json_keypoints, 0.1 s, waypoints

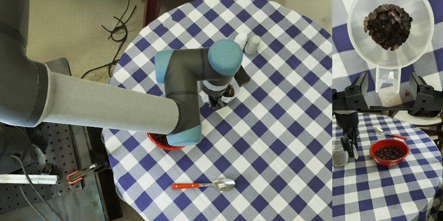R 631 -110 69, 0 0 -100, 0 -100 0, 54. Camera 400 -304 935, 10 23 -97, 91 -42 0
{"arm": {"points": [631.0, -109.7, 188.7, 630.7, -72.4, 68.8, 630.8, -146.8, 68.7]}}

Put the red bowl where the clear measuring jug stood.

{"arm": {"points": [610.4, -107.9, 215.2, 610.6, -70.7, 95.1, 610.5, -145.3, 95.2]}}
